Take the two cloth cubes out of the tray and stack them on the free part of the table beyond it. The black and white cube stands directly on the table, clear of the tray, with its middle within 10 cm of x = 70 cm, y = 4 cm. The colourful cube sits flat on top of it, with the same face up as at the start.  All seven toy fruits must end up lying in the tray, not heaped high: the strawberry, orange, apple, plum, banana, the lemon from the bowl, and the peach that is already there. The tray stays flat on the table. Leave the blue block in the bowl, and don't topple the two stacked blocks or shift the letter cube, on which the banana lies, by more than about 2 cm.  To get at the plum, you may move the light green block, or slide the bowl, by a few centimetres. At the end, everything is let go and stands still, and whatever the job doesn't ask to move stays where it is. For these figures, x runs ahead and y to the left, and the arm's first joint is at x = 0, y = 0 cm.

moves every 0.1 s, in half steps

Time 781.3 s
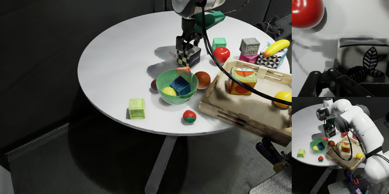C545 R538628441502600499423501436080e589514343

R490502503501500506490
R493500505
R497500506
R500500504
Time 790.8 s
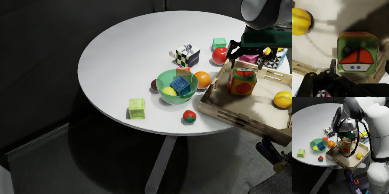C545 R581619394501600501402501520089e603469316

R495556508499498506500
R493546505499498506500
R494540503499498506500
R494532503499498506500
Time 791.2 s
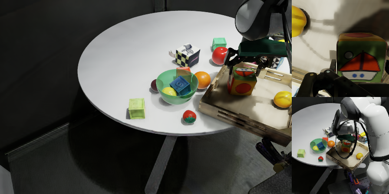C545 R581626395501600501402501520089e600473320

R492530503499498506500
R494526503499498506500
R494524501
R494520501
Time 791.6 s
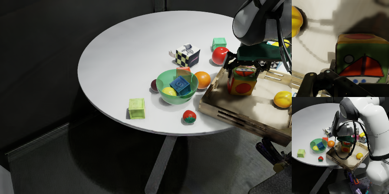C545 R581629395501600501402501520089e598476322

R494518501
R498508496
R501498488498498502500
R501496490
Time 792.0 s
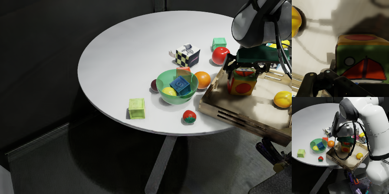C545 R581631395501600501402501520089e598476323

R501496490
R501496490
R501494490
R501496490
R501496490
R501496490
R499494490
R499494492
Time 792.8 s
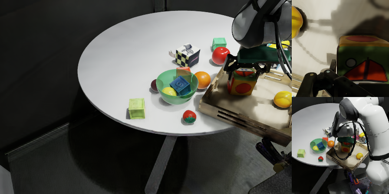C545 R581631394501600501402501519089e598476323

R499492494
R498494496
R498496496
hold
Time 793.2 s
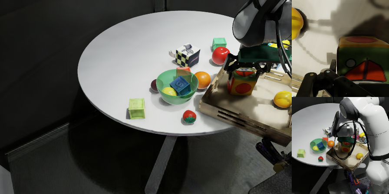C545 R581630394500600500402500519089e598476323

hold
hold
hold
hold
R500500502500500500460
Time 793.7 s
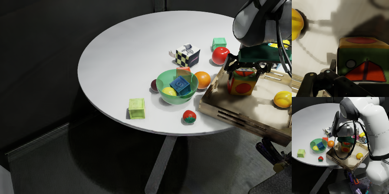C545 R581630393500600500402500519087e599476323

R500500502500500500460
R500500502500500500460
R500500502500500500460
R500500502500500500460
